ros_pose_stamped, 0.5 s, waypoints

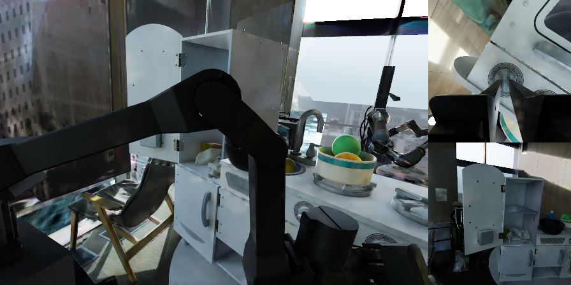R 385 -441 401, 85 -52 -10, 39 74 -55, 12. Camera -73 -353 674, 85 47 -24, 50 -86 6
pose: {position: {x: 0.3852, y: -0.4405, z: 0.4013}, orientation: {x: -0.014, y: 0.741, z: -0.361, w: 0.566}}
gripper: {position: 0.0122}

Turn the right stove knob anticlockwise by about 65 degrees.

pose: {position: {x: 0.3861, y: -0.4412, z: 0.4012}, orientation: {x: -0.055, y: 0.738, z: -0.396, w: 0.543}}
gripper: {position: 0.0039}
